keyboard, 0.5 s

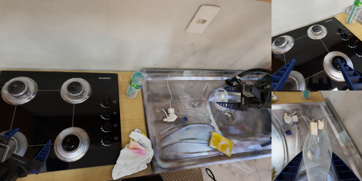R 536 580 297, -66 70 27, 20 -19 96, 56. L -217 560 77, 24 56 79, 95 3 -31, 102. Camera 711, 19 88 44, 98 -21 0

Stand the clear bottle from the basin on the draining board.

R> a106 r18 w29 e5 j33 x40
